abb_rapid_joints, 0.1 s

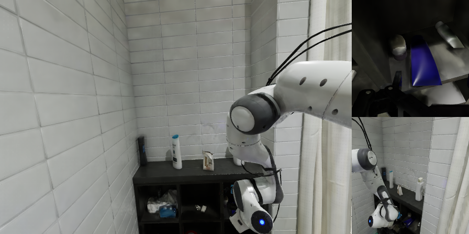R joints 6 69 -14 -107 -147 134 19, 575 -185 118, 68 -51 -53, -67 -73 -14, 88. Camera 80 420 740, 89 -44 -13, -45 -89 -7
MoveAbsJ [6.4,68.9,-13.8,-107.1,-147.0,134.5,18.8], vmax, fine, tool0;
g_MoveTo 88.4;

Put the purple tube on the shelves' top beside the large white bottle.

MoveAbsJ [4.5,73.4,-13.0,-101.6,-149.0,135.0,20.5], vmax, fine, tool0;
g_MoveTo 88.2;
